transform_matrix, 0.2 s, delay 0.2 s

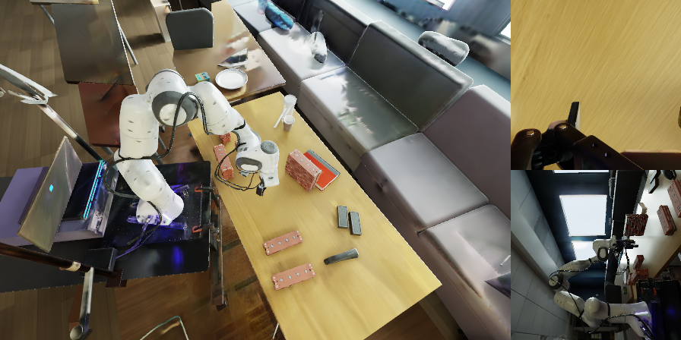R 493 62 125, 0 -1 -100, 63 78 -1, 89. Camera 379 -481 1173, 6 53 -84, 100 -10 1
matrix: -0.780 0.626 0.001 0.493 0.626 0.780 -0.010 0.062 -0.007 -0.007 -1.000 0.125; gripper: 0.089

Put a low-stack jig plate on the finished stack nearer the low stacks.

matrix: -0.650 0.760 0.001 0.463 0.760 0.650 0.000 0.138 -0.001 0.000 -1.000 0.128
